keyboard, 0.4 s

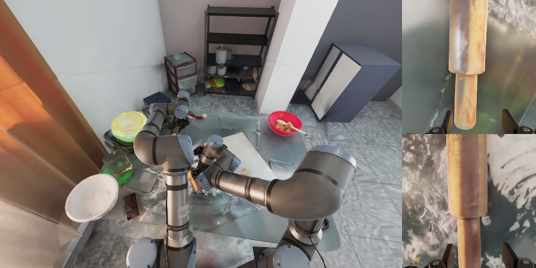R -17 911 479, -28 95 -12, 88 30 37, 60. L -192 893 831, -27 95 -13, -86 -30 -42, 59. Camera 992, 0 74 67, 100 0 0

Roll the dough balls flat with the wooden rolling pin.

R> a2 f6 L> a3 f9 s2
